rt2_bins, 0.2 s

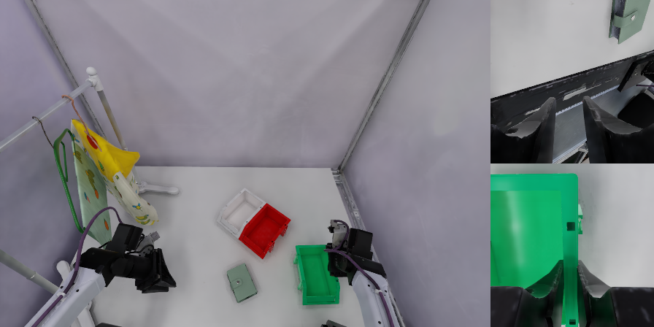R 223 -364 72, 50 0 -87, 1 -100 0, 10. L 152 171 129, 15 -54 -83, 23 -79 56, 25. Camera -59 -36 893, 68 -3 -73, -1 -100 3

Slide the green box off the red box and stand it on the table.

0 128 128 128 128 128 128 255 128 128 128 128 128 128 184
